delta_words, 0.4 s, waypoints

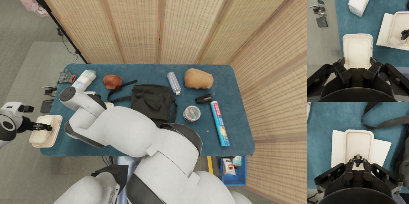R -333 763 195, -1 100 -1, 100 1 3, 31. L -590 665 98, -3 100 -1, 100 3 -1, 85. Camera 835, 1 93 36, 100 -1 0

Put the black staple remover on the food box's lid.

R left 1 down 9 away 10 tipaway 1 close 31 L right 0
